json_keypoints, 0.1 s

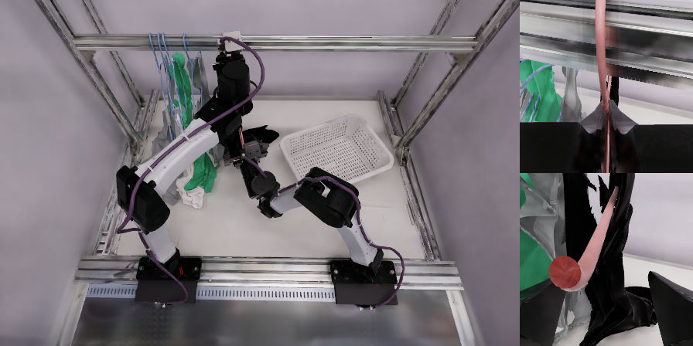R 370 90 209, 89 32 32, 34 -94 0, 88. L 472 114 418, 96 27 0, 27 -96 -1, 4. Camera -178 4 957, 50 2 -87, 2 -100 -1
{"right": {"points": [263.4, 51.3, 170.8, 351.9, 141.0, 208.8, 388.7, 39.1, 209.1]}, "left": {"points": [356.5, 81.5, 418.4, 475.2, 102.5, 417.8, 468.8, 125.3, 417.9]}}

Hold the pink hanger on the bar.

{"right": {"points": [263.4, 51.3, 170.5, 358.8, 122.2, 208.5, 381.9, 58.0, 208.7]}, "left": {"points": [355.6, 80.0, 414.9, 473.7, 103.2, 412.8, 468.2, 122.4, 413.1]}}
